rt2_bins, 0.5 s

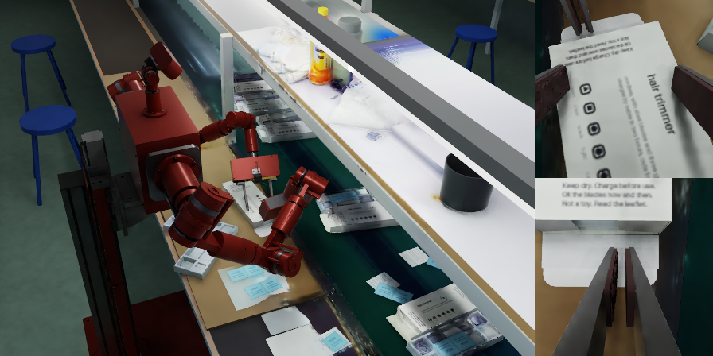R 354 -37 30, -5 43 -90, 99 11 0, 5. L 327 47 50, -12 -64 -76, -98 18 0, 80. Camera -258 -1452 1267, 31 76 -56, 93 -38 0

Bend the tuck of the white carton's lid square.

0 115 98 125 42 121 130 245 128 128 128 128 128 128 39
